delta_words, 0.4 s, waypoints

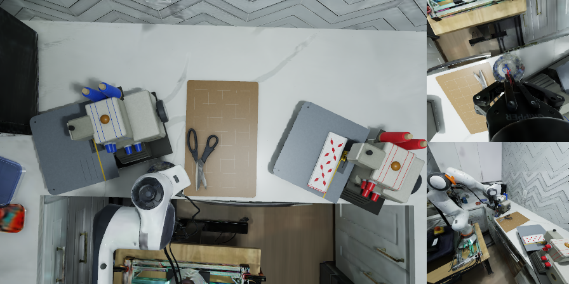R -155 1028 -108, -4 100 -6, -95 -3 30, 7. Camera 1147, 0 100 3, 100 0 0

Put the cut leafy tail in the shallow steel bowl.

R left 18 down 64 away 8 tipaway 4 ccw 8 tipright 2 close 7
